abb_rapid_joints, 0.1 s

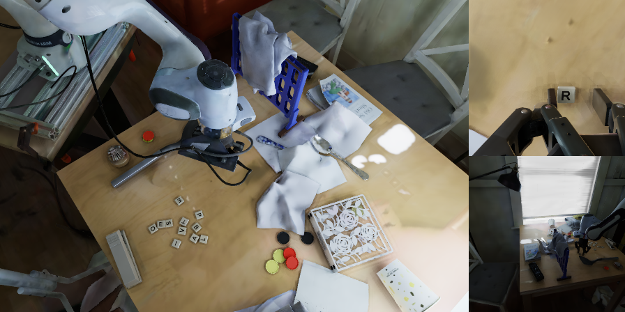R joints -45 40 28 -113 -32 144 -84, 566 -172 18, -3 1 -100, -100 2 3, 45. Camera 727 -548 820, -13 43 -89, 96 29 0
MoveAbsJ [-45.2,40.1,27.8,-113.2,-31.9,144.1,-83.9], vmax, fine, tool0;
g_MoveTo 44.6;

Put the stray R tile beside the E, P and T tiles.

MoveAbsJ [-44.7,41.0,27.3,-112.7,-33.9,146.0,-81.9], vmax, fine, tool0;
g_MoveTo 43.8;
